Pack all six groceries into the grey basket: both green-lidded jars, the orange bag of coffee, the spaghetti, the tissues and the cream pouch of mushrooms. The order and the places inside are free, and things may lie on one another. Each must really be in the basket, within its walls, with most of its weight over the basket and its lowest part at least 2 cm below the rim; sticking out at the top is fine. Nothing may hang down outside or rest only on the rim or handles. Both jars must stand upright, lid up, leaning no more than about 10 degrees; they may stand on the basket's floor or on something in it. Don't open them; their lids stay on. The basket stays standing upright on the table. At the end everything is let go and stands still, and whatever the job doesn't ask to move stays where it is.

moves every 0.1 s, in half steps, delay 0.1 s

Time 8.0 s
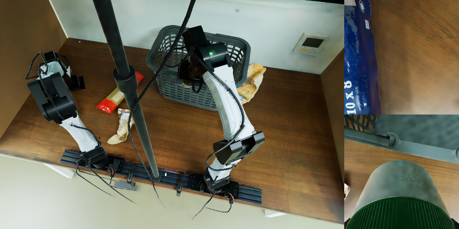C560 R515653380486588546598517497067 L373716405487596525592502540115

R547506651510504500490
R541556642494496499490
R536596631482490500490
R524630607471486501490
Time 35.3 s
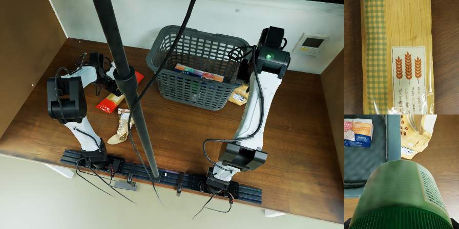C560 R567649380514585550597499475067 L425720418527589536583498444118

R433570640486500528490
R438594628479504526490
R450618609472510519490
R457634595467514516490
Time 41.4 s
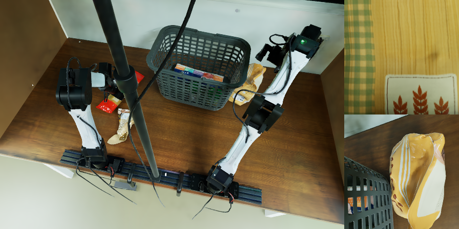C560 R605677414487581556587537467118 L428740423526589537583499444076

R511592520492470492500 L502448500
R494582520490466484500 L501416504
R492578518487466480500 L500386510506500499490
R491554513490476484500 L499390529516500498490
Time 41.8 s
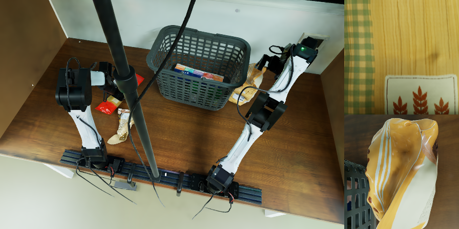C560 R607692416482585550592533477118 L428738416526593525583492445076

R494526508495484489500 L501396553528500497490
R500498502500492492500 L502406559533502498490
R504494501502496493500 L502416551528502497490
R504494501502498493500 L501418547528502497490
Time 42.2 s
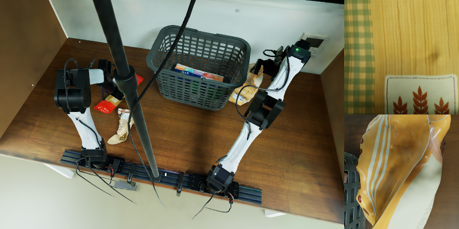C560 R605696417481587546594530482118 L428735417525593526583493445076

R502494501 L502418549528502497490
R499488496 L502426543524502498490
R500482498 L503448530518502498490
R498482499 L503476512508502498490
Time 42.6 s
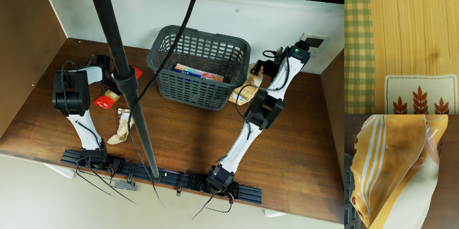C560 R606698417482587546594529482118 L427726423525590536583499445076

R498482500 L502496501
R498482500
R498482500
R498484500
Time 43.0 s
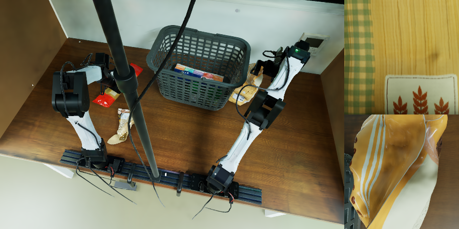C560 R606697417482587546594528483118 L428725423526589536583499444076

R498488500
R498496500
hold
R500506500
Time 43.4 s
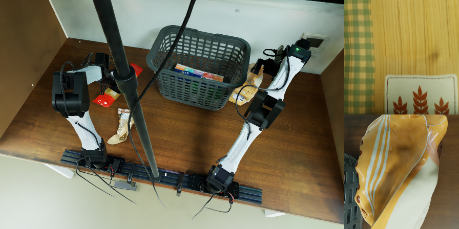C560 R606695417483587547595528483118 L428725423526589536583499444076

R500504500
R500504500
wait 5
L507472504501498496490
L517442510502496493490
L528398522505492486490
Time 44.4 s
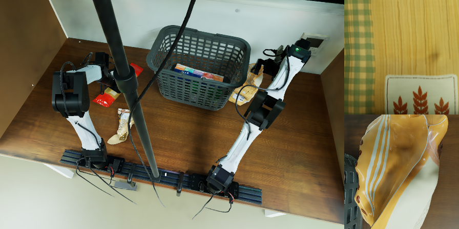C560 R606695417483587547595528483118 L428723423527590535583497444076

L540362529510486481490
L554336534515482478490
L557328533517480475490
L562334526516482473490
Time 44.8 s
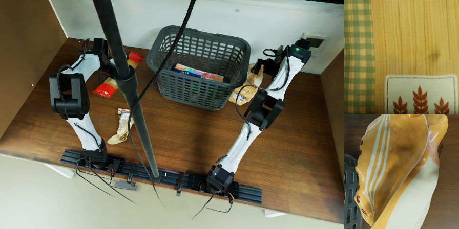C560 R606695417483587547595528483118 L435702428531586540585493448076

L562342520514484474490
L570348516518496479490
L577348514523506486490
L589366509529526499490
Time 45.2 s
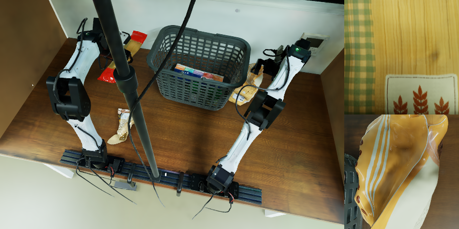C560 R606695417483587547595528483118 L445677432538579548585490449076

L594390506532540513490
L592432507533552525490
L585464510534556537490
L577490510533558543490
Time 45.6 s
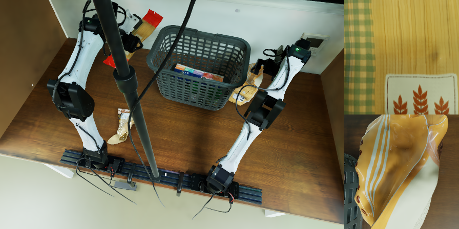C560 R606695417483587547595528483118 L459659432546572553573504432076

L573494511536558547490
L573494511540558548490
L574494509543558549490
L576502508543558549490
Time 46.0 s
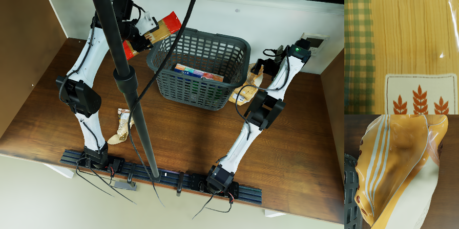C560 R606695417483587547595528483118 L474655433548572551540533415076

L577508510543556549490
L577518512543556549490
L577522512543556549490
L581528513545558549490
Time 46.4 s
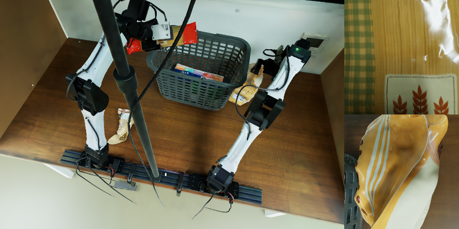C560 R606695417483587547595528483118 L489655433548572549503555417076

L588530514546560546490
L594538516546560545490
L599546517545562543490
L609564519544562537490
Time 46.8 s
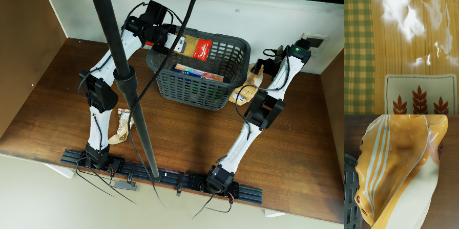C560 R606695417483587547595528483118 L505660433550572547465567435076

L616578519541560533490
L610600521521542518490
L604616520500524502490
L577614522474498486490
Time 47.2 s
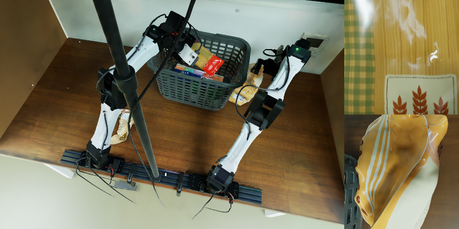C560 R606695417483587547595528483118 L524674436555572542443569456076

L554608520457478475490
L535590518450466471490
L525576517447460469490
L516582515449462477490
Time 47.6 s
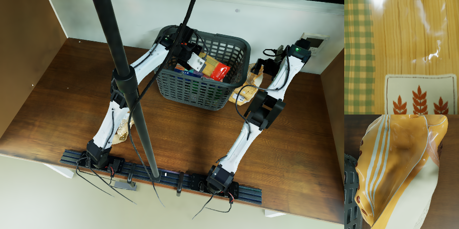C560 R606695417483587547595528483118 L531691438558575532455563436076

L512590518450464481490
L506586517466474488490
L501574514479482491490
L498560507488488495490
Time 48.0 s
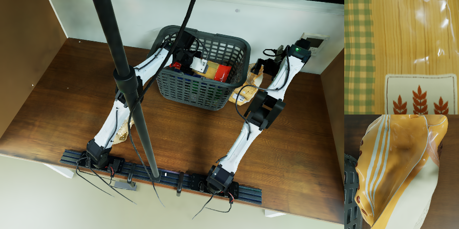C560 R606695417483587547595528483118 L533704441560575528468554422076

L493564498487492499490
L492546494490494500490
L493526498494496499490
L493516498494496499490
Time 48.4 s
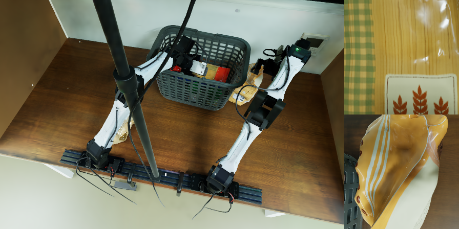C560 R606695417483587547595528483118 L532710441559576526470552420076

L496514499493496498490
L494514499496496499490
L494514499496496499490
L493514498496496499490
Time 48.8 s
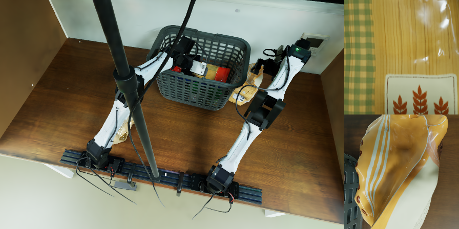C560 R606695417483587547595528483118 L532711441560576526470551419076

L496502499
L498492500
L500486502
L502484501
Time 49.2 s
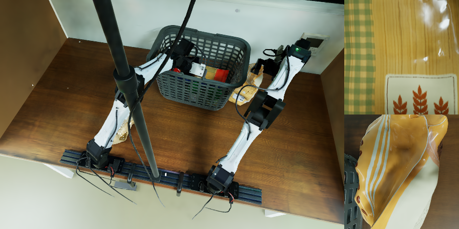C560 R606695417483587547595528483118 L531714440559577525471549418076

L500486500
L500486500
L500486500
L500484500
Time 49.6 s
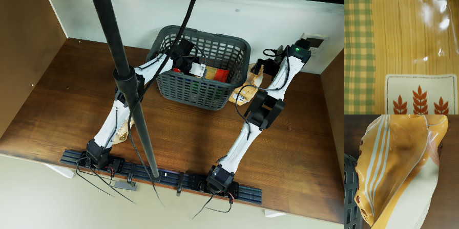C560 R606695417483587547595528483118 L531714440559577525471549418076

L500484500
L500484500502500500524
L500488500502500500524
L500494500500500500520
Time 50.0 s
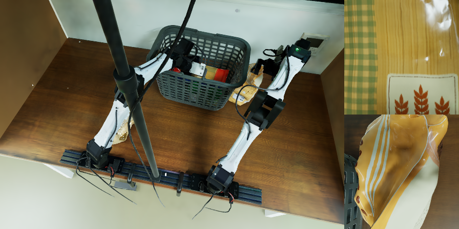C560 R606695417483587547595528483118 L532710440561575527472551419099

L498518500
L498544500494500508500
L496548501494500508500
R495524512497500503500 L487520497494500508500
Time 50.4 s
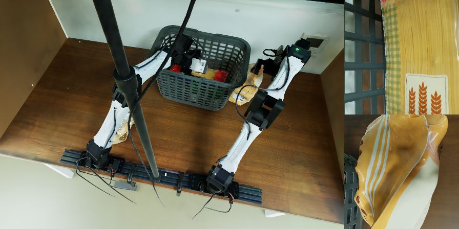C560 R606695417483587547595528483118 L532705440562573528473553420099

R489548523493498504500 L477490491494500508500
R484572535491498504500 L460446489492494502500
R478582538491498504500 L450402487490490494500
R482574537493502504500 L435358485484476483500
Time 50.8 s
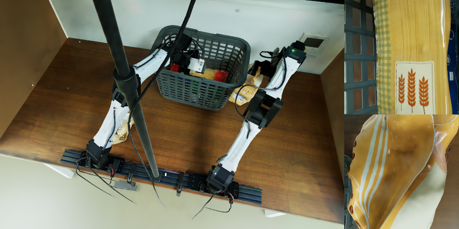C560 R604704423480587544595529485118 L526704439558578523472546416100

R485568530492504502500 L431330486479464472500
R491566523492506502500 L422336476470450468500
R492562516492506502500 L417360464460440469500
R492552510492506502500 L408396444450434473500
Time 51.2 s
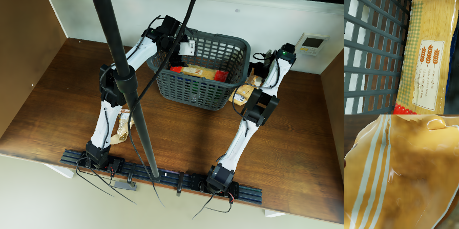C560 R602712428479587544595529486118 L515679437563572529494541409099

R495544505492504502500 L401430429443430477500
R496534501492504502500 L391462415445428484500
R500524498494504499500 L384478411448426490500
R502514500496504499500 L377502406458426498500
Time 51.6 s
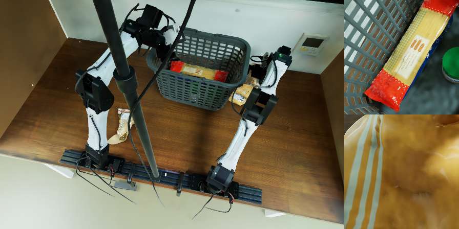C560 R601717429478588543594530485118 L498663425562571533529518406099

R502508500 L375520407466428502500
R502508500 L375556409467432510500
R502508500 L380580414469436516500
R502508500 L386608419467440518506
